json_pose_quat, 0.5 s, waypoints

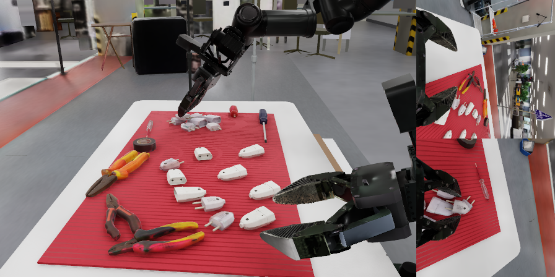R 624 -338 42, 51 -16 -85, -31 -95 -1, 49. L 442 370 126, 90 -25 -37, -27 -96 0, 86. Camera 483 787 395, 6 -93 -36, -100 -6 0
{"right": {"position": [0.624, -0.338, 0.042], "rotation": [0.041, 0.949, -0.150, 0.275], "gripper": 0.049}, "left": {"position": [0.442, 0.370, 0.126], "rotation": [0.075, 0.820, -0.111, 0.557], "gripper": 0.086}}

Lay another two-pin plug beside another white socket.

{"right": {"position": [0.624, -0.339, 0.034], "rotation": [0.043, 0.950, -0.147, 0.274], "gripper": 0.022}, "left": {"position": [0.442, 0.370, 0.125], "rotation": [0.074, 0.819, -0.111, 0.557]}}
